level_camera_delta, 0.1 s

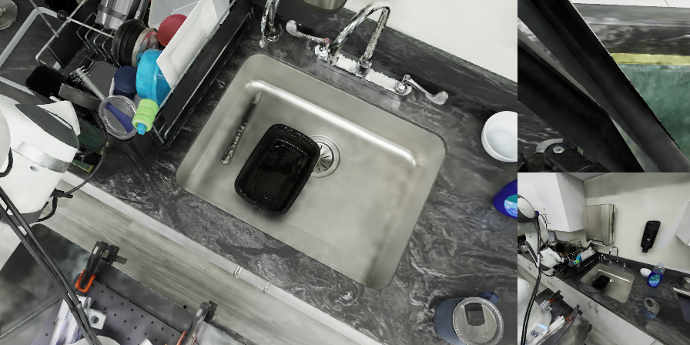R -394 910 339, 10 98 18, -90 1 44, 87. Camera 943, 0 95 30, 100 0 0

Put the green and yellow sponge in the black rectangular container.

R498520510500500501501
